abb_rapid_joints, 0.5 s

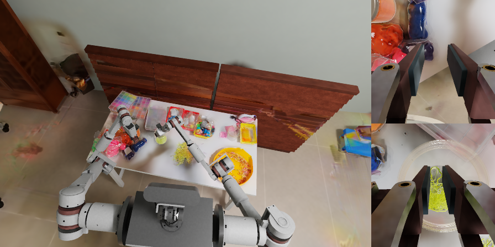R joints 158 -115 -125 -37 24 78 2, 602 175 79, 34 29 -90, 65 -76 0, 14. L joints -129 -80 124 -115 -43 136 -16, 475 300 198, 0 -1 -100, -65 -76 0, 27. Camera -104 -37 1333, 54 3 -84, 9 -100 3
T_ROB_R: MoveAbsJ [158.0,-115.4,-125.4,-36.9,23.9,77.5,2.3], vmax, fine, tool0;
T_ROB_R: g_MoveTo 13.6;
T_ROB_L: MoveAbsJ [-129.5,-79.9,123.6,-114.6,-43.0,136.4,-15.7], vmax, fine, tool0;
T_ROB_L: g_MoveTo 26.6;

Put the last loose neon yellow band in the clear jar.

T_ROB_R: MoveAbsJ [157.6,-115.4,-125.7,-36.0,23.9,76.4,2.0], vmax, fine, tool0;
T_ROB_R: g_MoveTo 0.0;
T_ROB_L: g_MoveTo 27.7;
